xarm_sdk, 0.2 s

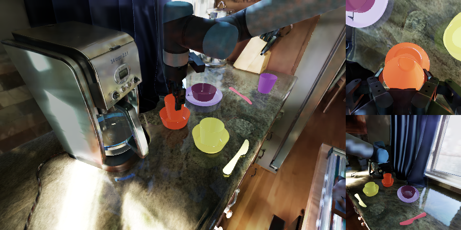R 598 125 103, 11 -8 -99, -86 50 -13, 73. Camera 251 516 429, 54 -59 -60, -74 -67 -1
arm.set_servo_cartesian([598.2, 124.7, 103.4, -172.3, -0.6, -120.1])
arm.set_gripper_position(730)

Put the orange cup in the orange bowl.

arm.set_servo_cartesian([597.1, 124.0, 86.3, -172.5, -0.8, -120.1])
arm.set_gripper_position(330)
